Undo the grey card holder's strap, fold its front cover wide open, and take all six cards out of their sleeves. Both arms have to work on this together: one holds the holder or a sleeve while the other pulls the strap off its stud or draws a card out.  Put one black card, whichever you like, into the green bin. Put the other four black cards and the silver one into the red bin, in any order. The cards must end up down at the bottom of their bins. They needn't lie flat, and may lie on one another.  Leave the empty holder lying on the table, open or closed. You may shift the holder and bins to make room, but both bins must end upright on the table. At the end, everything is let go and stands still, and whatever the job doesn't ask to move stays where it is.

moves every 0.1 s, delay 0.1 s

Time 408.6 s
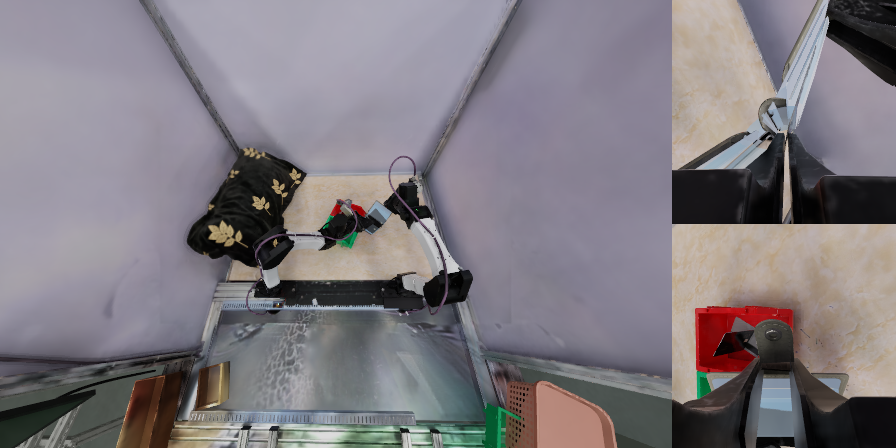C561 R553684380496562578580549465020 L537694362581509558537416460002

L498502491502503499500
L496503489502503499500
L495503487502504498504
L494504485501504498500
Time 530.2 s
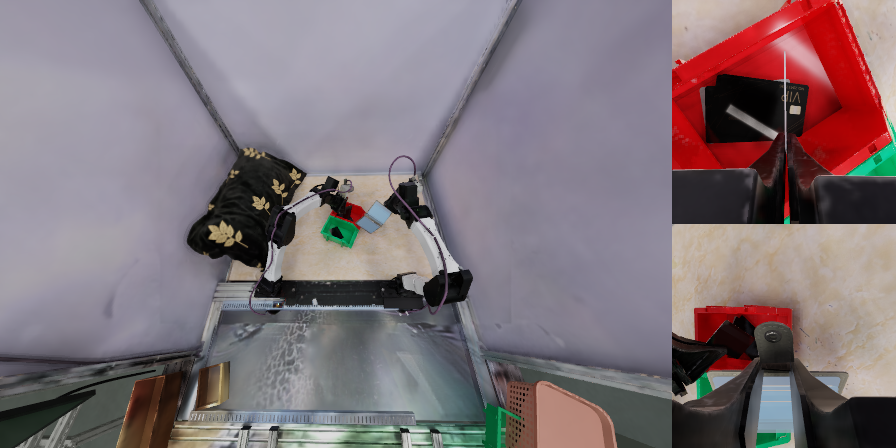C561 R553684380496563578580549464020 L505724393564574521558473423001

L497511505
L497510504
L498507502
L500502500
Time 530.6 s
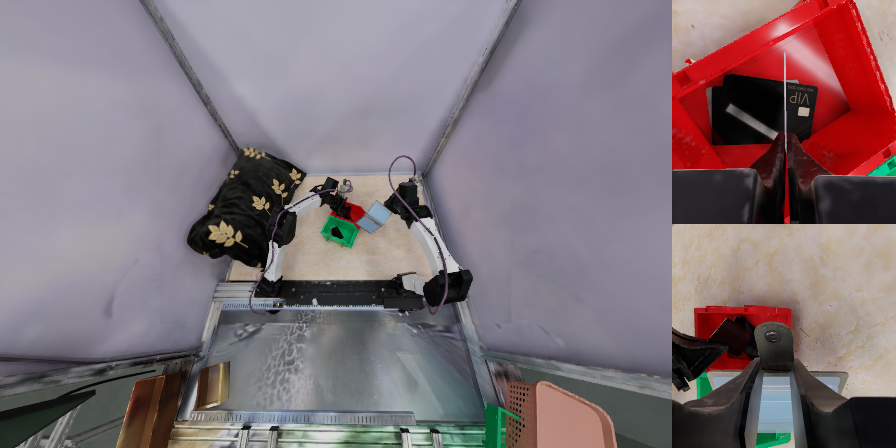C561 R553684380496563578580549464020 L504727395563575521559472424001

L501500498
L501500498
L501500498
L501500498
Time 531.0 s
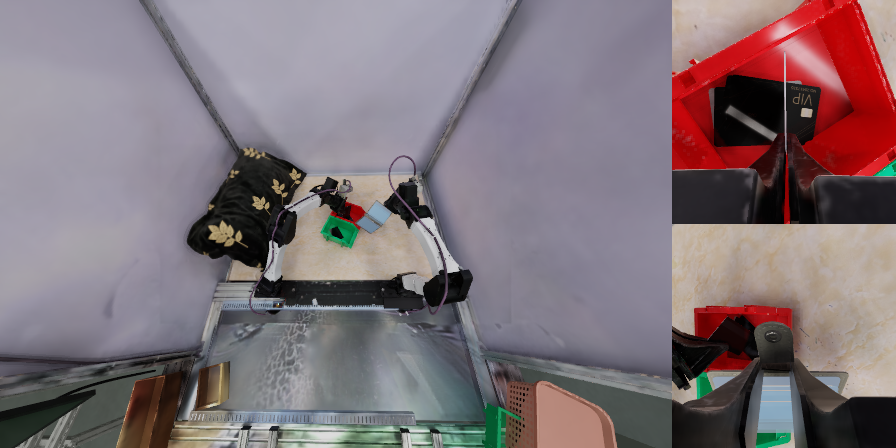C561 R553684380496563578580549464020 L504727395563574522559472424001

L501500498
L501500498
L501500498
L501500498
L501500498
L501500498500500500516
L501500498500500500516
L500500499500500500514
L500497501
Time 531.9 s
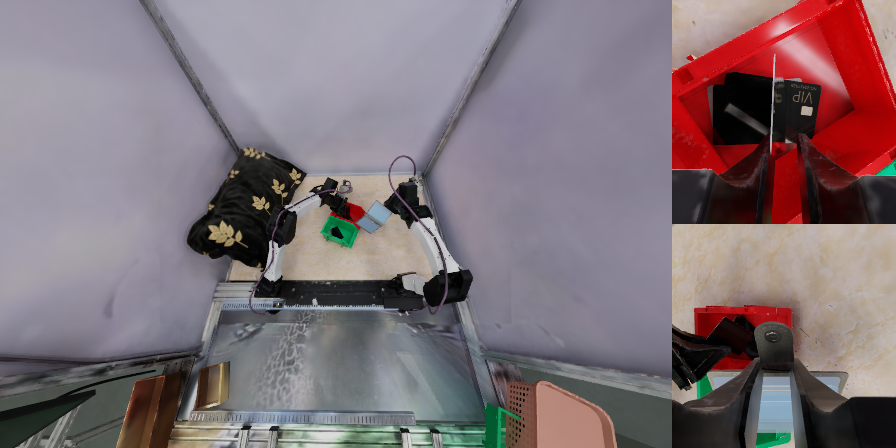C561 R553684380496563578580549464020 L503727394563575521559472424015

L501496502
L501496501
L501496501
L501497501
L501497501
L500474501
L500451501
L494430497503502504500
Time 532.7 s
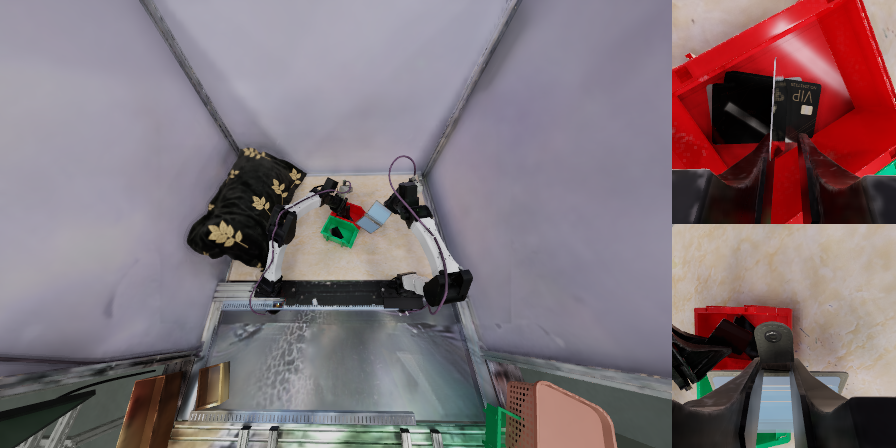C561 R553684380496563578580549464020 L503725394563575521559472424015

L488418492506504507500
L475419482507506514500
L464423474509508519500
L469446475507507517500
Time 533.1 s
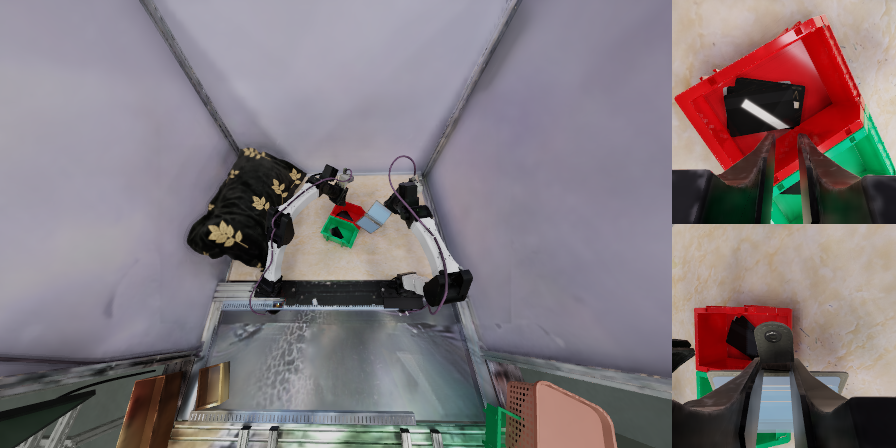C561 R553684380496563578580549464020 L502702396560576525558481421015

L476470477503505514500
L482491482500503510500
L487500489499502508500
L491498494501502505500
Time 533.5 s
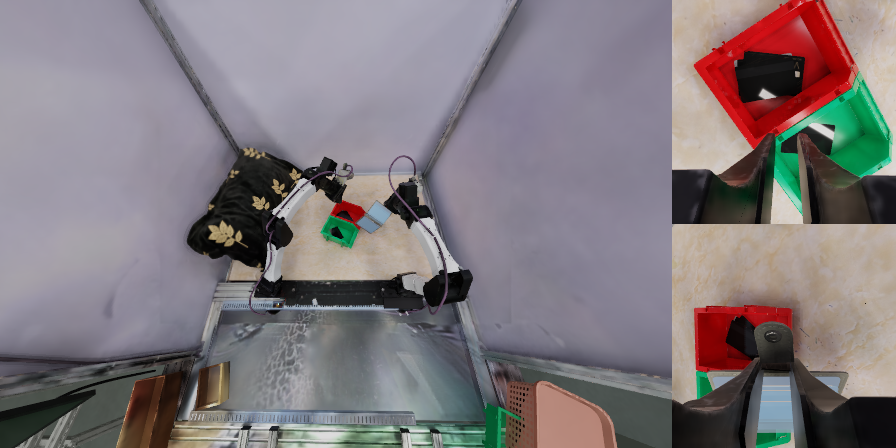C561 R553684380496563578580549464020 L497695391554580524556487418015

L493496495501501504500
L495495497502501503500
L498493498
L500492499
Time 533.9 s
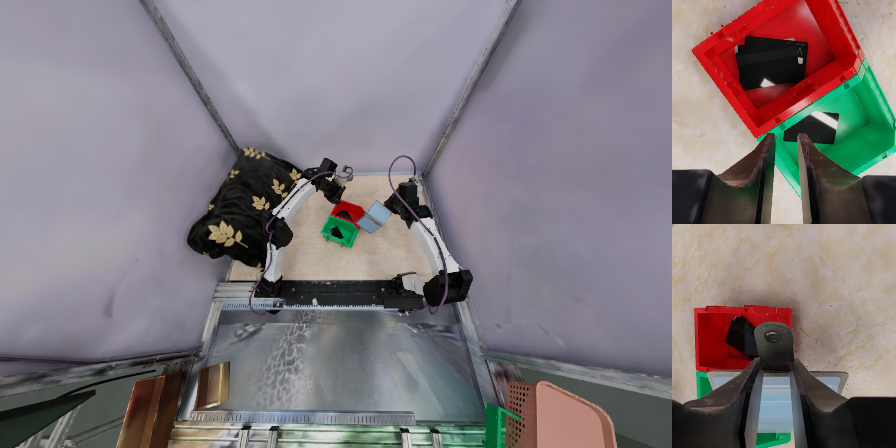C561 R553684380496563578580549464020 L495696390551583523556489418015

L501492500
L501493501
L501495501
L501497501
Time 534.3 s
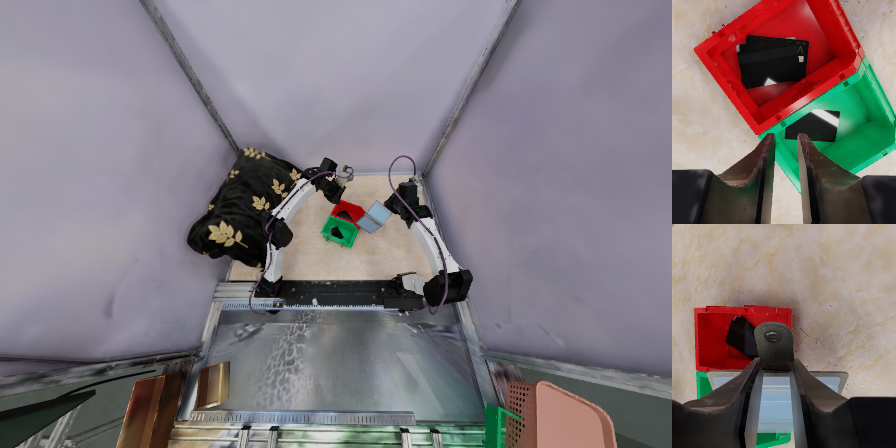C561 R553684380496563578580549464020 L495695390551582524555490417015

hold
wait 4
R502516498494498498490
R503531496487497495490
R503532496486496495490
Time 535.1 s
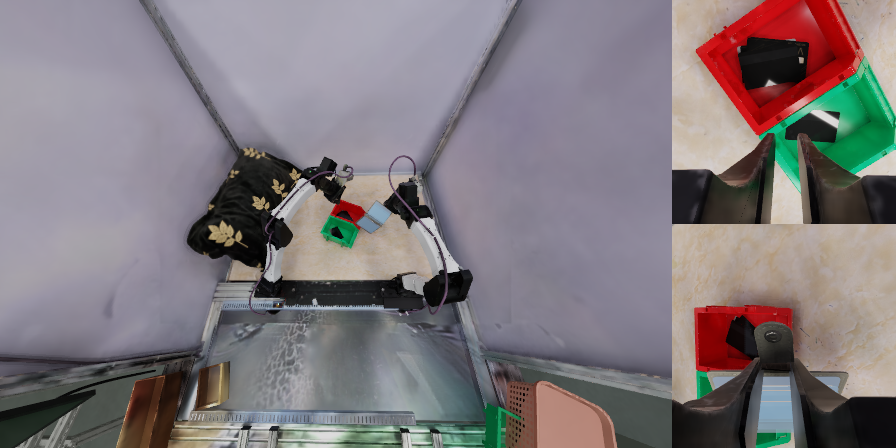C561 R553685380496564577580548464020 L495694390551582524555490417015

R504542492481495493490
R506544490480494492490
R505533491484495493490
R505539489482495493490
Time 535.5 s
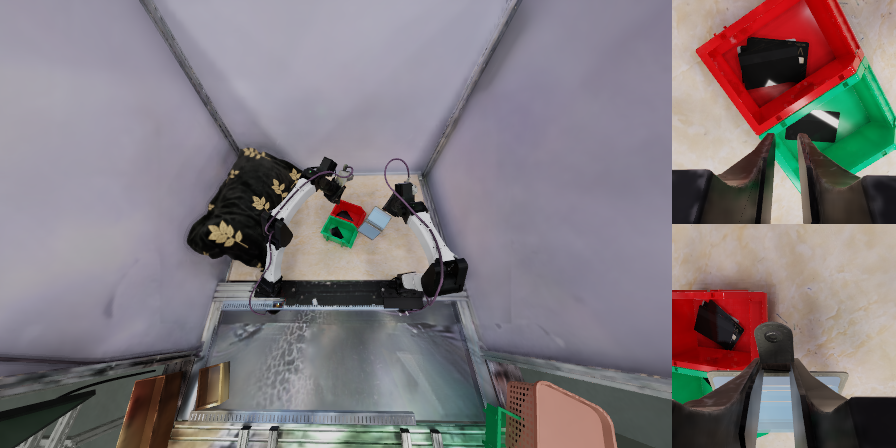C561 R554696379498576565584537460020 L495694390551582524555490417015

R506542488480494492490
R505534489483495493490
R507540488480494493490
R507542486479494492490
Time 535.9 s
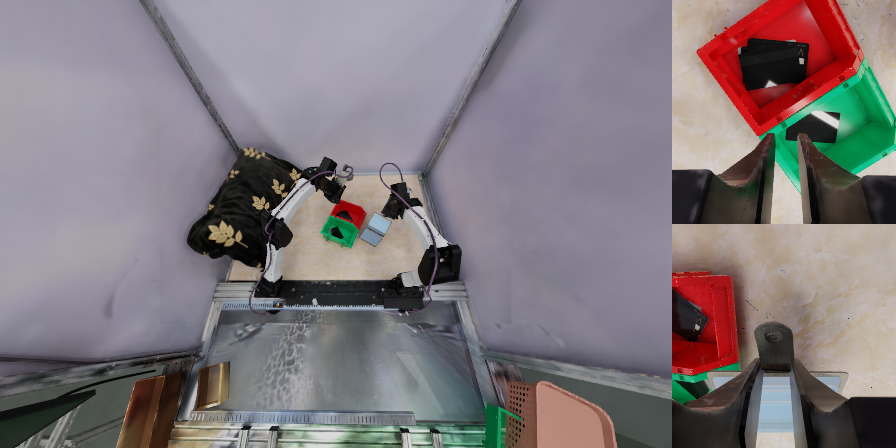C561 R555707377500585553587526458020 L496694390551582525555490417015

R507533488483495493490
R507537488482495493490
R509537488482495493490
R510539492483496492490
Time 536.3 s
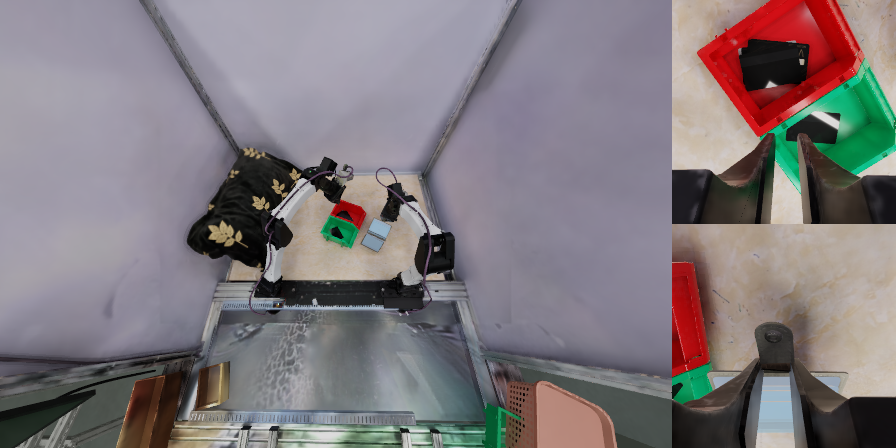C561 R555716377502591540590517459020 L496694390552582525555490417015

R511541493483496492490
R512537496486497493490
R512532500490498494490
R512529504492498494490
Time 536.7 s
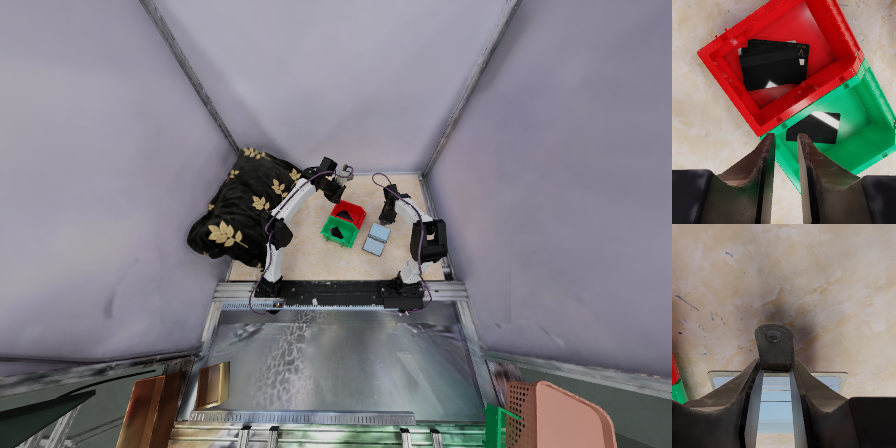C561 R557727377504596528591508460020 L496694390552582525555490417015

R512528505493498494490
R510521503494498495490
R510519502495499495490
R510517501495499495490
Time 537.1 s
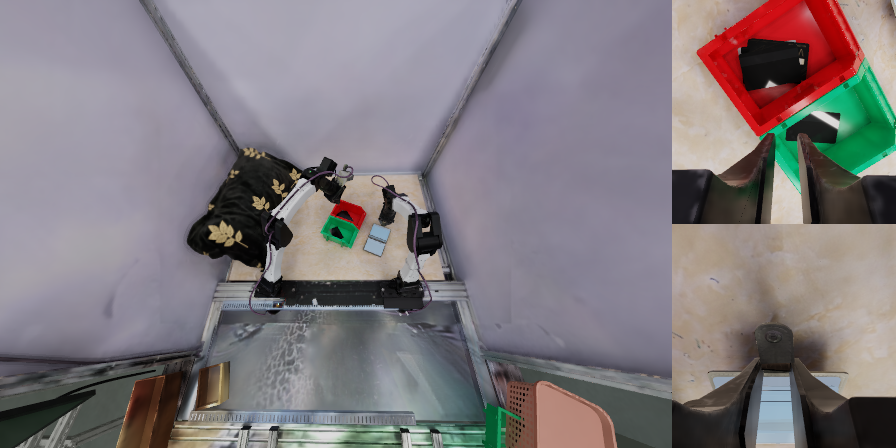C561 R558734380506597525592505460020 L496694390551582525555490417015

R509516501495499496490
R509517499495499496490
R509516497494499497490
R509514496494499497490
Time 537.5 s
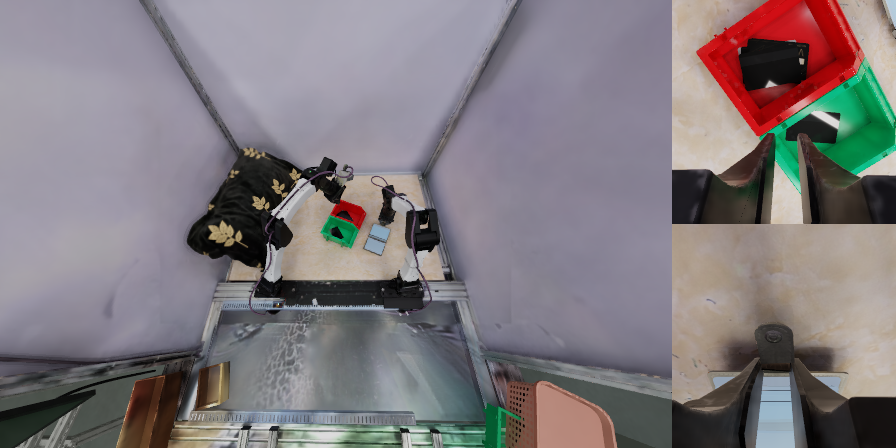C561 R559737382507597524592503460020 L496694390551582525555490417015

R508511495495499497490
R507512495495499497490
R507512494494498498490
R507514495494498498490
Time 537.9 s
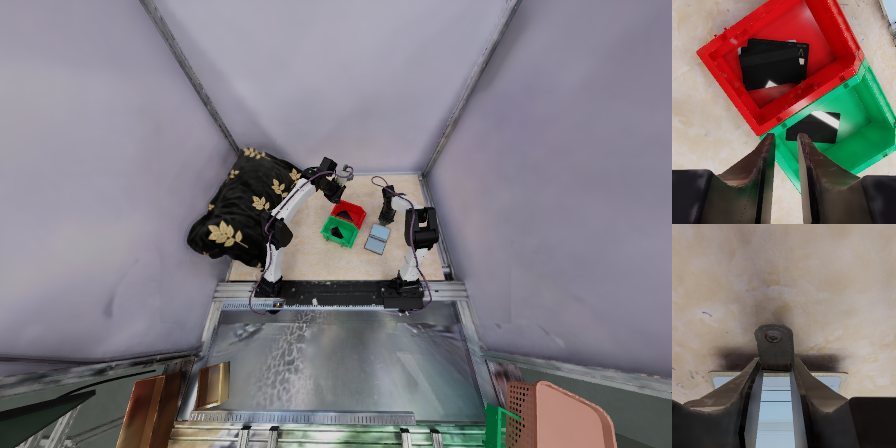C561 R559739383507597523592503460020 L496694390551582525555490417015

R507513494494499498490
R506510493495499498490
R505508493496498498490
R505508493496498498490
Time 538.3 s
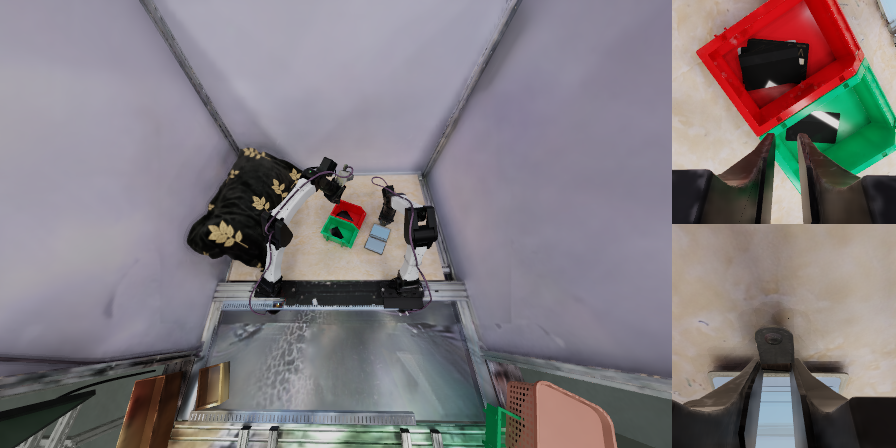C561 R560740384507597522592502460020 L496694390551582525555490417015

R505508493496498498490
R505508493496498498490
R505507493496499498490
R505506493496499498490
R504504493497499498490
R503502494497500499490
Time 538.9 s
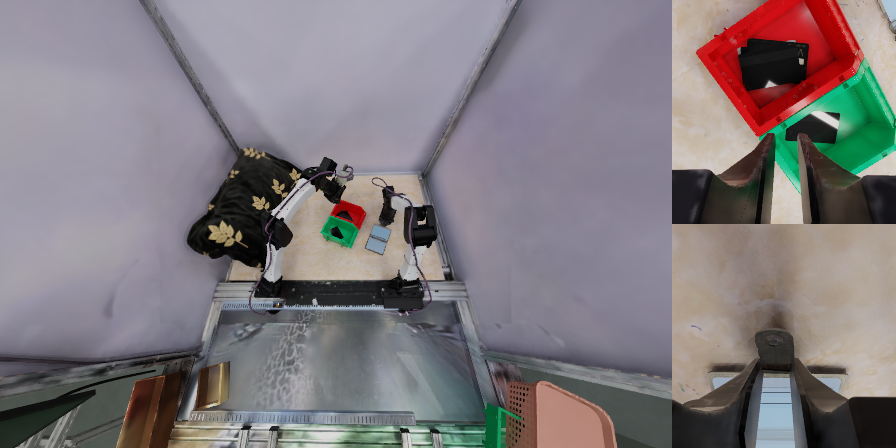C561 R560742384507598520592501461020 L496694390552582525555490417015

R502501494
R502501494
R501500495
R500500496
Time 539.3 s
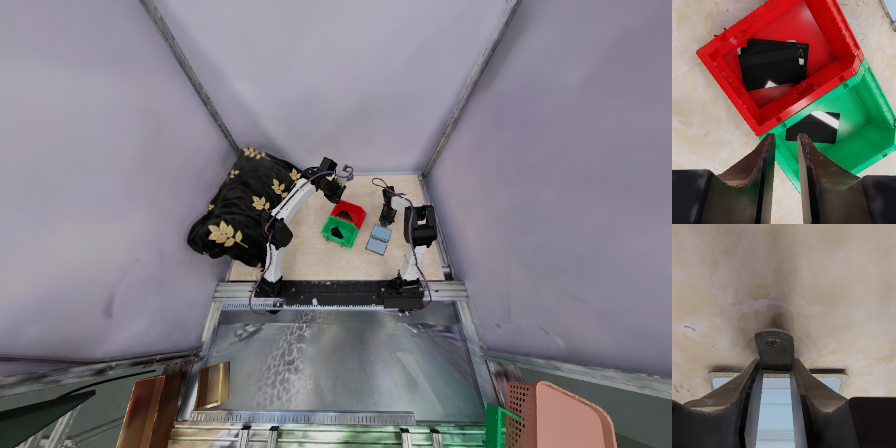C561 R561742383508598519592500461020 L496694390552582525555490417015

R499500497
hold
hold
R498500501
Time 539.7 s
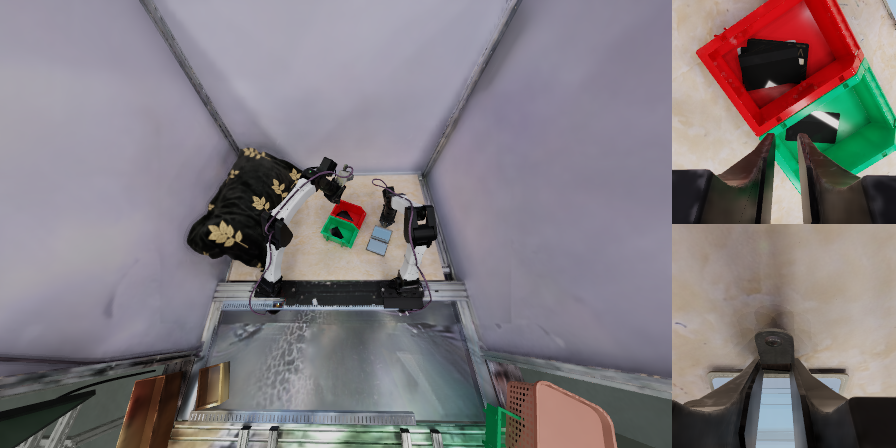C561 R561742382509598518592499461020 L496694390552582525555490417015

R498500501
hold
R499500501501500500517
R499500501501500500517
R499500501501500500516
hold
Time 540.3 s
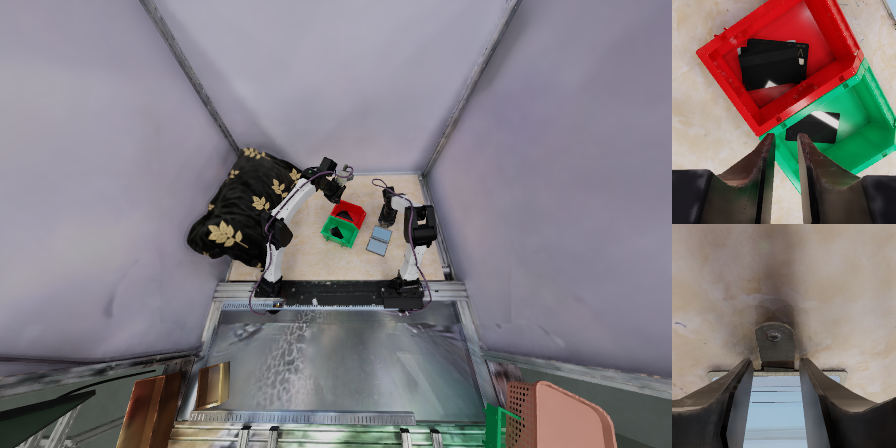C561 R561742382509598518592499461035 L496694390552582525555490417015

hold
hold
hold
hold
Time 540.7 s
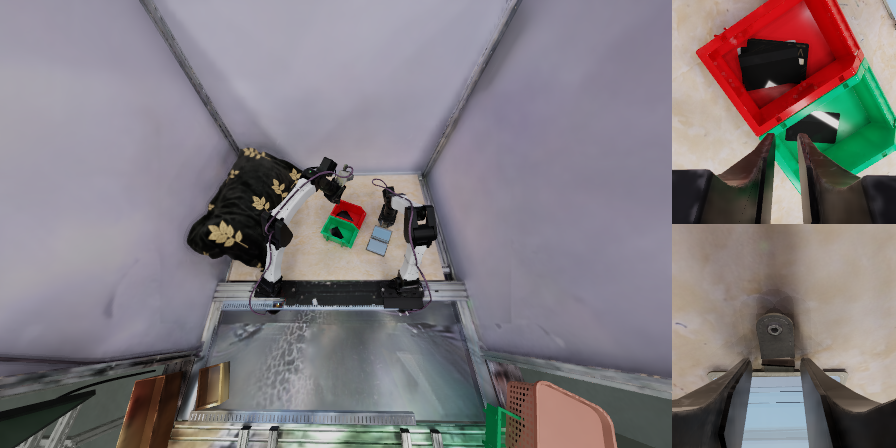C561 R561742382509598518592499461035 L496694390552582525555490417015

hold
R500485500
R501470500
R502455499
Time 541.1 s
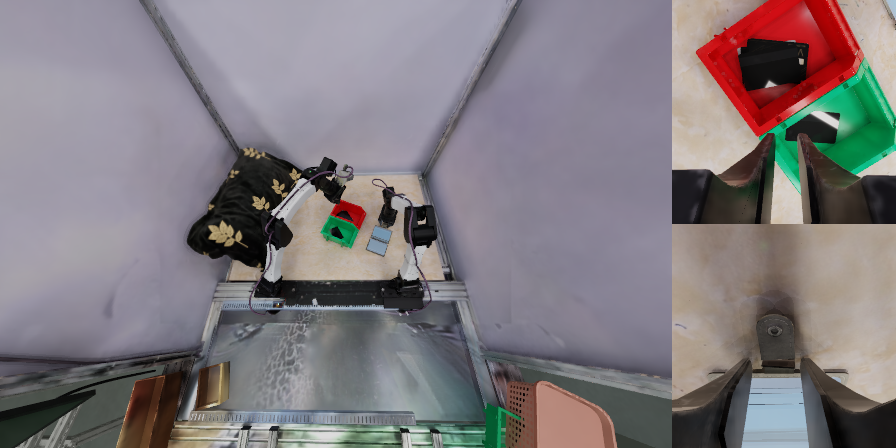C561 R561742381509598516592498461035 L496694390552582525555490417015

R503440500
R506429495
R509425487
R513424477
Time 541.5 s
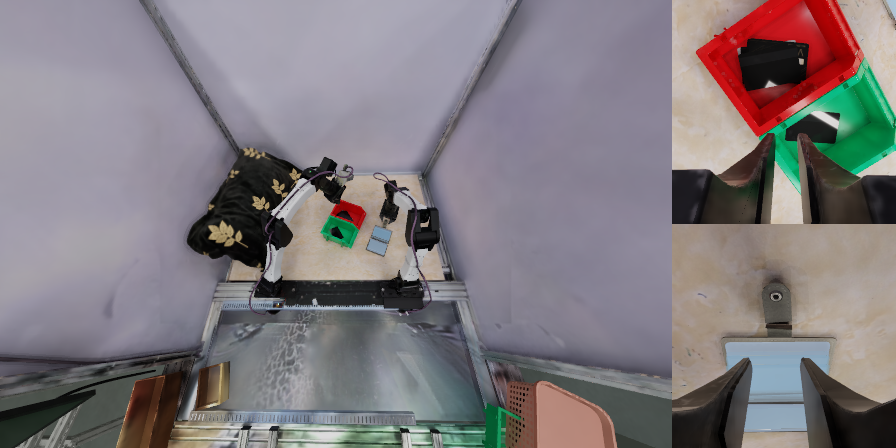C561 R562726382509598520592500461035 L496694390552582525555490417015

R517424471
R513444474497499500500
R507465480497498500500
R502485485496497500500
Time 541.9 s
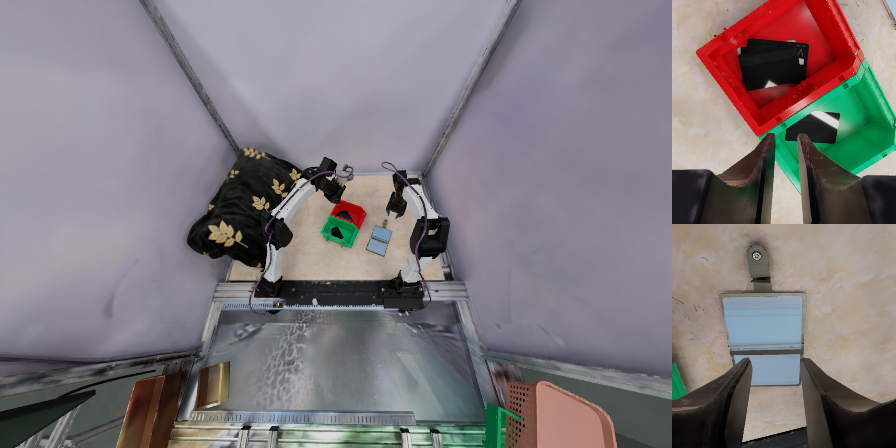C561 R566709378510597521591500458035 L496694390552582525555490417015

R500493490497496500500
R500493494499497500500
R499493497499497501500
R499493498
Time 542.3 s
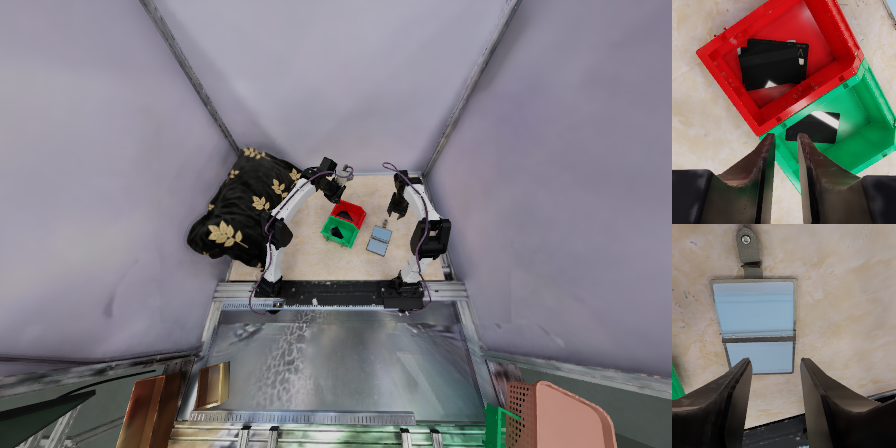C561 R566709375510598517591498459035 L496694390552582525555490417015

R499493500
R498495501
R498497501
R499498501
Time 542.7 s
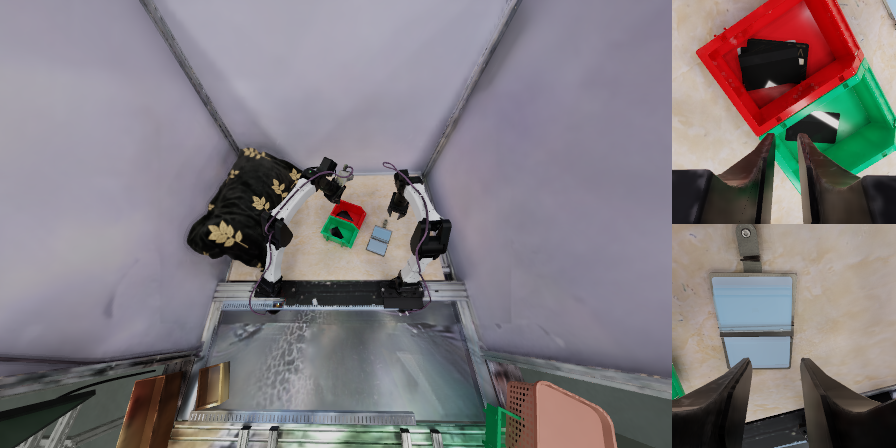C561 R566708375509598517592499461035 L496694390552582525555490417015

R500498501
hold
hold
hold
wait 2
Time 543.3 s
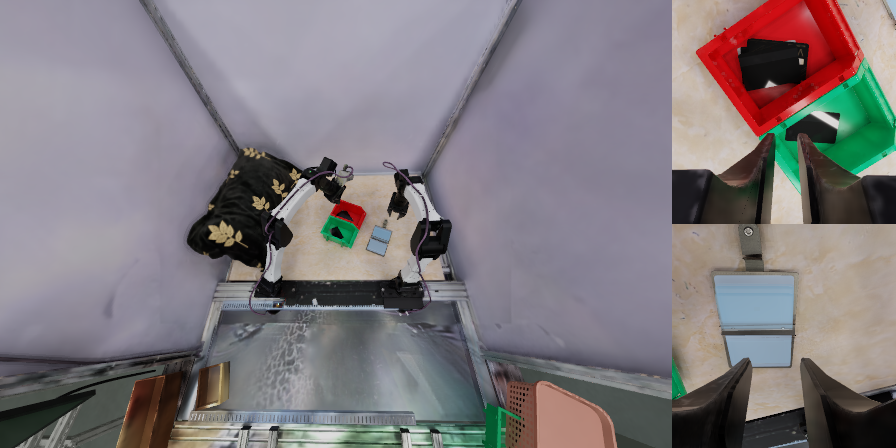C561 R566707375508598517592499461035 L496694390552582525555490417015

hold
hold
hold
hold
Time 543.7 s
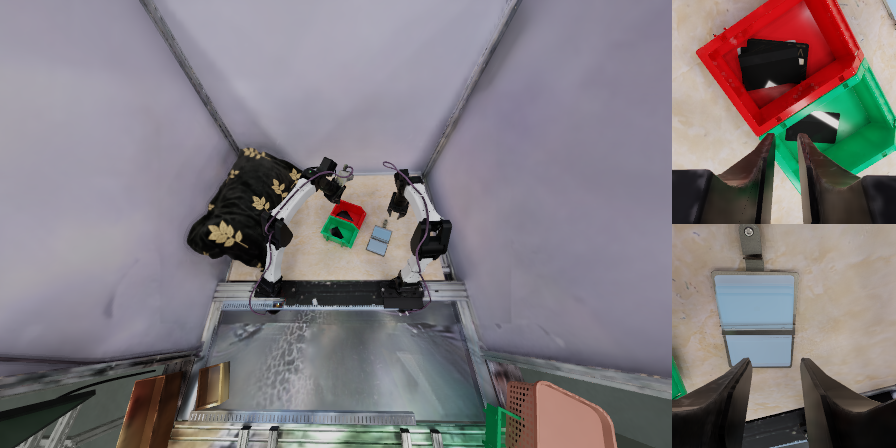C561 R566707375508598518592499461035 L496694390552582525555490417015

hold
hold
hold
hold
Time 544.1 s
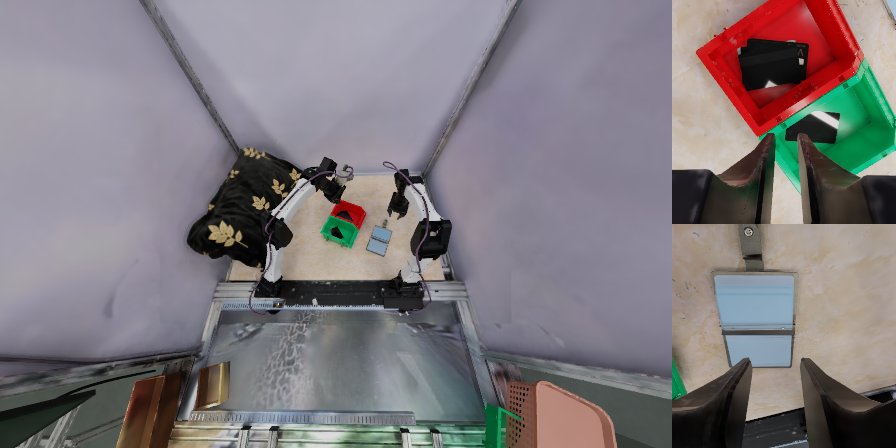C561 R566707375508598518592499461035 L496694390552582525555490417015

done
